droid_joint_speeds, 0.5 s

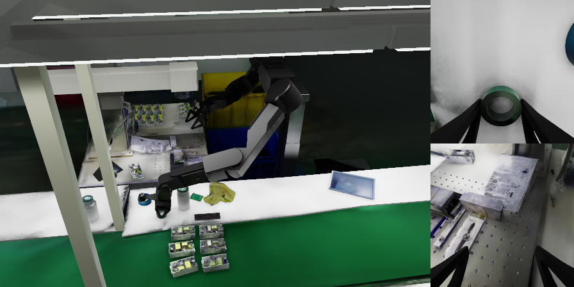R joints -10 43 41 -116 -37 -27 39, 406 -187 102, 76 28 -58, 35 -94 1, 80. L joints 52 -34 -59 43 66 6 -62, 568 384 -5, 17 0 -98, 4 -100 1, 47. Camera 455 1631 1210, -9 -82 -56, -99 10 0

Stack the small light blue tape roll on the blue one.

[0.00, 0.00, 0.00, 0.00, 0.00, 0.00, 0.00, 0.20, 0.02, -0.01, 0.00, 0.01, 0.00, 0.01, -0.02, 0.99]
